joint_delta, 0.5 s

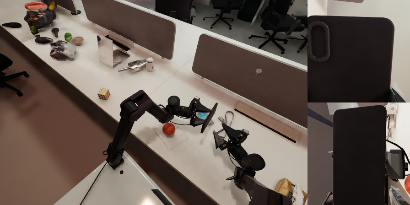R joints 20 119 60 76 -54 107, 419 -6 194, 26 95 15, -5 17 -98, 87. L joints -11 114 56 70 53 -100, 445 72 194, 43 -90 11, 0 13 99, 84. Camera -64 -41 868, 45 43 -78, 70 -72 0

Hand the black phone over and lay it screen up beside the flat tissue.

R547514521474547483501 L500500500500500500459
